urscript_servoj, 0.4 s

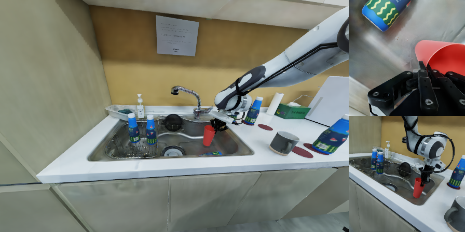R joints -8 38 6 -99 5 141 42, 686 -13 -31, 6 11 -99, 76 64 12, 4. Camera 122 382 379, 89 -13 -43, -12 -99 5
servoj([-0.1344, 0.6714, 0.0977, -1.7251, 0.0873, 2.4533, 0.7372])
rq_move(245)

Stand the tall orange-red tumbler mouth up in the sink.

servoj([-0.1090, 0.7005, 0.0788, -1.7226, 0.0688, 2.4993, 0.7654])
rq_move(255)
